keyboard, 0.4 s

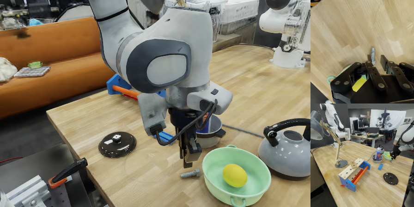R 58 383 389, 1 100 0, -17 0 99, 28. Camera 451, -2 49 87, 100 5 0

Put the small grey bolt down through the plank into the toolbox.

> f21 x1
